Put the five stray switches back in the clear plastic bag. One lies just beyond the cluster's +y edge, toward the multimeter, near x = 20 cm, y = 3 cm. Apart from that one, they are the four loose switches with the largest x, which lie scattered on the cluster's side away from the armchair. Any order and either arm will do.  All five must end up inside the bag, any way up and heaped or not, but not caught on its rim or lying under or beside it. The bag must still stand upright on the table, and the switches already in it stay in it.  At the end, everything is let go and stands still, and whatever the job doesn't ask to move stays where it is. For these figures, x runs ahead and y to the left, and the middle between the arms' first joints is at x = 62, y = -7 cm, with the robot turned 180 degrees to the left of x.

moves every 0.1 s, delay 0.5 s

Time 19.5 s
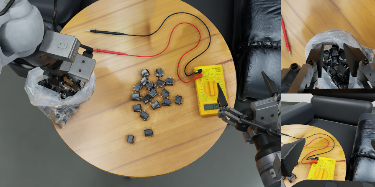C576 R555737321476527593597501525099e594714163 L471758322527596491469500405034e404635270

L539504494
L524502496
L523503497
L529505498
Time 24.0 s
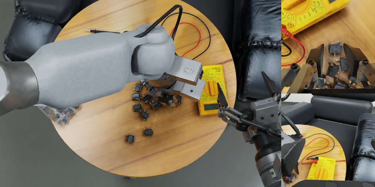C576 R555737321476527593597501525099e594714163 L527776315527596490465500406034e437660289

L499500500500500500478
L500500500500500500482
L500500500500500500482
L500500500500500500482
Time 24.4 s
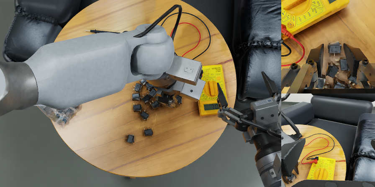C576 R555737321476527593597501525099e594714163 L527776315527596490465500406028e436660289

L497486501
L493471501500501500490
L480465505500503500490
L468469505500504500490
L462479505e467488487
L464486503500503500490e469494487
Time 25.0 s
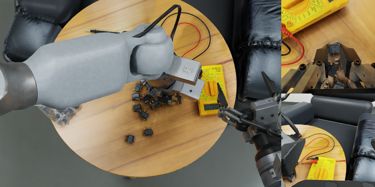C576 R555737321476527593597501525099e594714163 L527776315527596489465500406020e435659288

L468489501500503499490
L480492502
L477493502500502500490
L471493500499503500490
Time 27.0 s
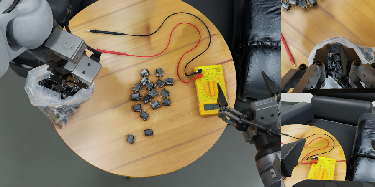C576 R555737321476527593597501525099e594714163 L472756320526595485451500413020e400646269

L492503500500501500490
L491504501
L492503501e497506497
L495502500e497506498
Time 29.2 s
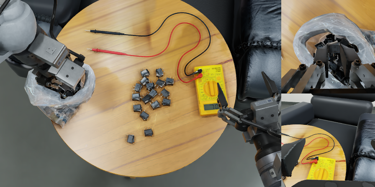C576 R555737321476527593597501525099e594714163 L463765321525596485449500414020e398651267

L501501500500501500515
L500501500500500500515
L500500500500500500513
hold
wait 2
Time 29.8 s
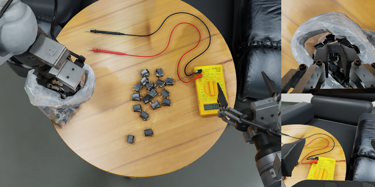C576 R555737321476527593597501525099e594714163 L463766321525596485449500414020e399652267

hold
L500487500
L501475499500498500500
L509473495500496500500
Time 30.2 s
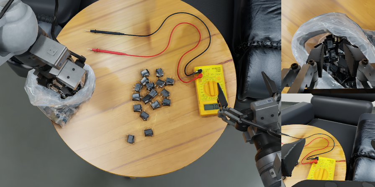C576 R555737321476527593597501525099e594714163 L463766321525596485449500414033e399652267

L516480487500495500500
L523490478500495499500
L527496475500494499500
L525499476500495500500
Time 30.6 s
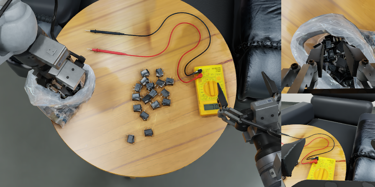C576 R555737321476527593597501525099e594714163 L463764321525596485449499414033e398651267

L525503476500495500500e496509496
L526506475500494499500e496513496
L527508474500494499500
L526509475500494499500
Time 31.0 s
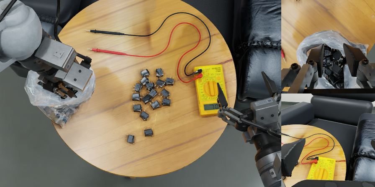C576 R555737321476527593597501525099e594714163 L469757316526596487457499410033e396648264

L525510476500494499500
L523510476499495500500
L517505484
L514505489500498499500
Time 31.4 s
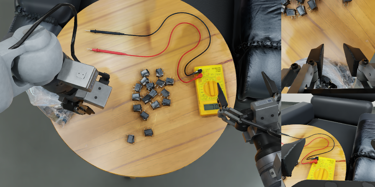C576 R555737321476527593597501525099e594714163 L479759307527596490466500406033e395651263

L512507492501497499500
L511507489500497500500
L509505491e506497506
L508504494500499499500e506493507
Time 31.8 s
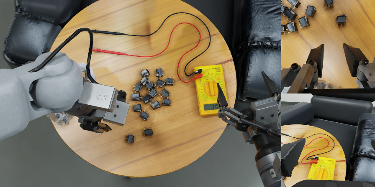C576 R555737321476527593597501525099e594714163 L488764298528596492474499403033e395655264

L505503496
L505503496500499500500
L506503495500498500500
L507504494e506495506
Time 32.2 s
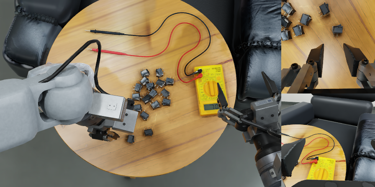C576 R555737321476527593597501525099e594714163 L492766295528596494479500402033e396657265

L505502497e507490508
hold
hold
hold
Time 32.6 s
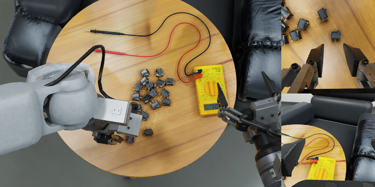C576 R555737321476527593597501525099e594714163 L493768293529596494480500402033e398656266

hold
hold
hold
hold
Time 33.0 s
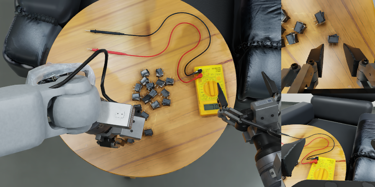C576 R555737321476527593597501525099e594714163 L495769292529596494481500402033e399654268

L502505499
L504510498
L503510497
L501509499e508494507
L501508500e510491509
L500508501
L500508500
L501508499
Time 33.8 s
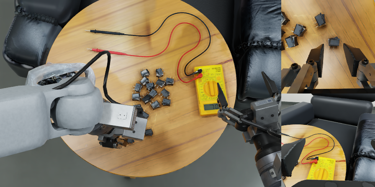C576 R555737321476527593597501525099e594714163 L496771292529596494481500402033e401655269

L501508498e509495507
L501505499e509491508
L498502501
L498501502
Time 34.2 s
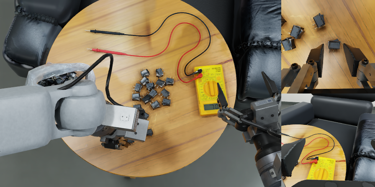C576 R555737321476527593597501525099e594714163 L497774292529596495481500402033e404653272

hold
hold
hold
hold
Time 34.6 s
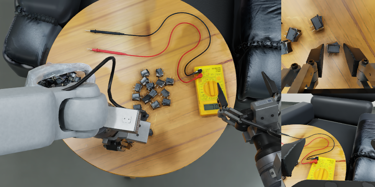C576 R555737321476527593597501525099e594714163 L498776291529595494481500402033e406652273

L500500500500499500467
L500500500500499500467
L500500500500500500478
L500500499500500500482
L500500499500500500482
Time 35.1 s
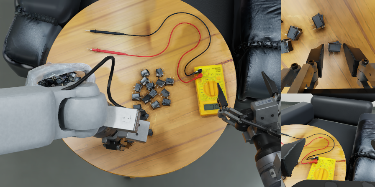C576 R555737321476527593597501525099e594714163 L498776292529596494481500402033e406652274

L500500499500500500482
L497487502500496500490
L495474505500492500490
L493469511501486500490
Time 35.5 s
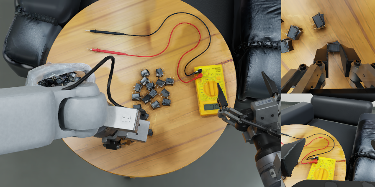C576 R555737321476527593597501525099e594714163 L498776292529596494481500402019e406652273

L491472512501482500490e487481487
L487477514500481500490e489480488
L483480518500482500490
L481485521500481500490
L482486522501481500490
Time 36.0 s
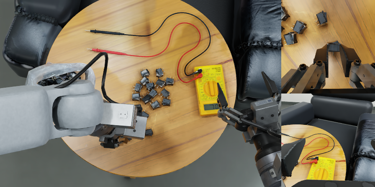C576 R555737321476527593597501525099e594714163 L496770293529596497490499400019e402650271

L482489522501481500490e497482494
L479491523501481501490e499480495
L478494525501481501490
L478495525501480500490
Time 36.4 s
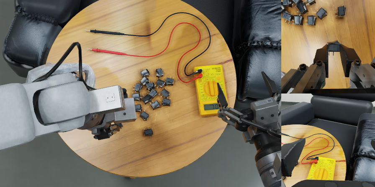C576 R555737321476527593597501525099e594714163 L489760300529596505522499402019e397644265

L478497525500480500490e499493497
L479498524500481500490e503490501
L487498518501489501490
L488500514501490501490
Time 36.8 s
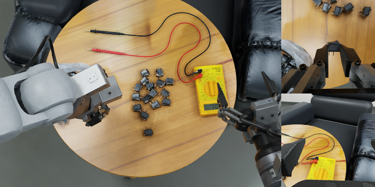C576 R555737321476527593597501525099e594714163 L483757308526596513545499411019e395640262

L488501514500488500490e507489505
L487501516500488500490e509485506
L490500512501494501490
L492501509501495501490
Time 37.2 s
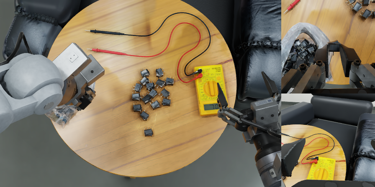C576 R555737321476527593597501525099e594714163 L474756317522596519567499426019e394637260

L493503508500494501490e511486507
L494503508500494500490e514482509
L493501508501495501490
L493502506500495500490
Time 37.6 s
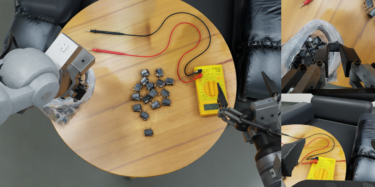C576 R555737321476527593597501525099e594714163 L470756322519596522577499436019e396634261

L495502506500495500490e511489506
L494502507500495500490e514486507
L495500506501497501490
L497500503
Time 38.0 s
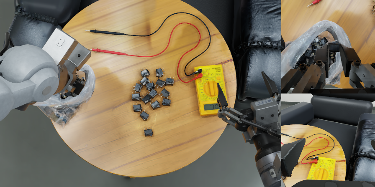C576 R555737321476527593597501525099e594714163 L468757325517596524582500443019e399630264

hold
hold
hold
hold
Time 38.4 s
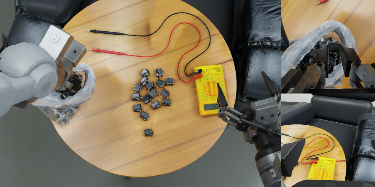C576 R555737321476527593597501525099e594714163 L466758327515596525586500449019e402627265

L500506500
L500510500
L499512499
L499506500e510494506
L499505501e511492507
L499505501
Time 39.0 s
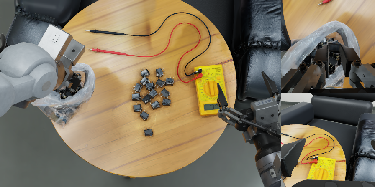C576 R555737321476527593597501525099e594714163 L466758327515596525586500449019e403627266

L498508500
L500509500
L500507500e507499505
L500503500e506497504
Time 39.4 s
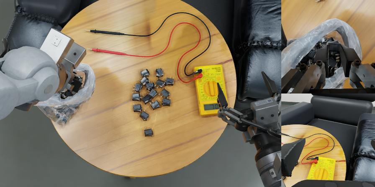C576 R555737321476527593597501525099e594714163 L466761327515596525586500449019e404627268

hold
hold
hold
hold
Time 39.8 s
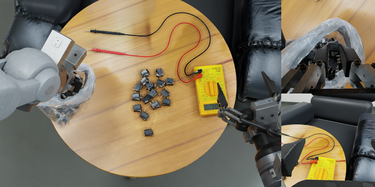C576 R555737321476527593597501525099e594714163 L466764327515596525586500449019e406627269

L500500501500500500516
L500500501500500500516
L500500500500500500513
hold
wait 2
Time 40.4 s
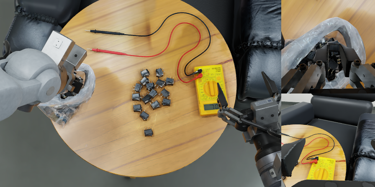C576 R555737321476527593597501525099e594714163 L466764327515596525586500449020e407626270

hold
L502488498500498500500
L504476497500497500500
L515477490500492500500
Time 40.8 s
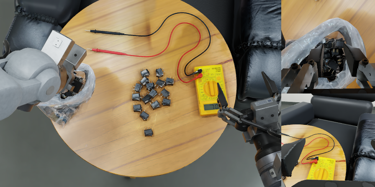C576 R555737321476527593597501525099e594714163 L466764327515596526586500449033e407626269

L525487482500487500500
L521496483500492500500
L521500484500492500500
L524502481500487500500
L528502479499490499500
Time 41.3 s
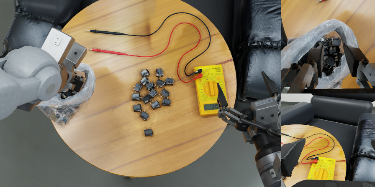C576 R555737321476527593597501525099e594714163 L467759326513596526589500454033e407623269

L526505479499489500500
L527506479500486500500e511524515
L527506478500489499500e506528513
L526507479499488499500
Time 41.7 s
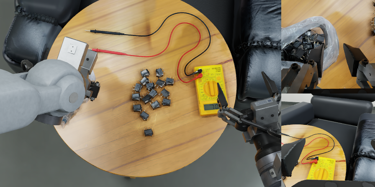C576 R555737321476527593597501525099e594714163 L477757319508595529596501472033e411624272

L528508479500486500500
L527507481500489500500e511539513
L525509480499488500500e507548511
L525510481499486499500
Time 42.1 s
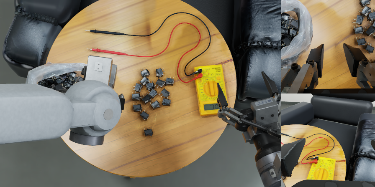C576 R555737321476527593597501525099e594714163 L486758313503596529599500487033e416629277

L525508482500489499500
L513505491500493500500e506530503
L510506493500494500500e501533500
L510508493499493499500
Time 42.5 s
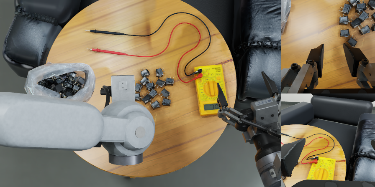C576 R555737321476527593597501525099e594714163 L495761305497595530600501506033e422641283

L512507492500495500500
L508505496500495500500
L507504496500496500500e504517500
L504503497500496500500e502517499
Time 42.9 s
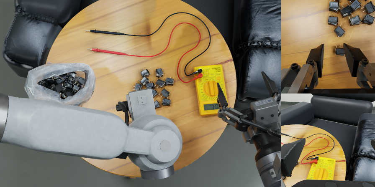C576 R555737321476527593597501525099e594714163 L503764300494595529598500520033e428653286

L506504495499496500500
L506504497500497500500
L506504497500497500500
L502502498
